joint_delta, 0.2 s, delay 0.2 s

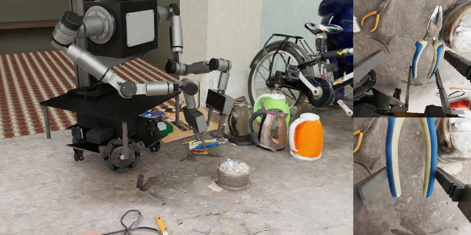R joints 137 -114 -133 -40 19 74 -5, 449 66 156, 17 20 -97, 77 -64 0, 67. L joints -109 -115 110 -79 5 108 -82, 474 151 209, -12 -15 -98, 82 -57 -1, 92. Torso joints 78. Base. Camera 1188 -1514 919, -45 82 -34, 88 48 0

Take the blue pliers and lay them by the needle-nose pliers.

R506486478503518506469460 B500500502
